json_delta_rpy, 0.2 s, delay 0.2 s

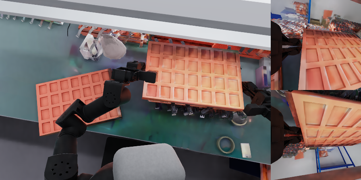R 549 -478 274, 76 30 -58, 60 3 80, 0. L 562 47 273, 56 -32 -77, -81 -4 -58, 0. Camera 166 32 1125, 29 5 -96, 16 -99 0

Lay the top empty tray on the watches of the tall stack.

{"right": {"position": {"x": 1.3, "y": -5.7, "z": -5.8}, "rotation": {"roll": -0.1, "pitch": 0.0, "yaw": -0.3}}, "left": {"position": {"x": 2.2, "y": -6.2, "z": -6.0}, "rotation": {"roll": 0.1, "pitch": -0.2, "yaw": -0.3}}}
